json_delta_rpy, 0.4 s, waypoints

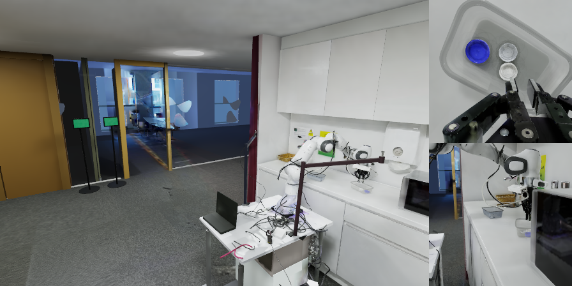R 648 -218 70, -1 1 -100, -22 98 1, 20. Camera -1462 -1264 862, 47 85 -22, 87 -49 0

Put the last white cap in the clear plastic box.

{"arm": {"position": {"x": -46.5, "y": 11.8, "z": 101.9}, "rotation": {"roll": -0.4, "pitch": -0.3, "yaw": 0.1}, "grip": 0.91}}
